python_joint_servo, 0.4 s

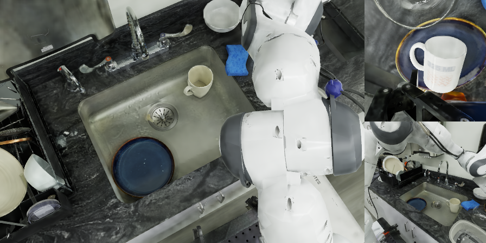R joints 7 33 -45 -100 30 144 1, 623 -406 140, 26 -25 -93, 77 63 4, 88. Camera 154 196 999, 34 -17 -92, -45 -89 0
arm.servo_j([0.126, 0.584, -0.786, -1.748, 0.521, 2.508, 0.011])
arm.gripper.move(0.088)

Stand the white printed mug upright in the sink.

arm.servo_j([0.107, 0.673, -0.788, -1.650, 0.511, 2.498, 0.051])
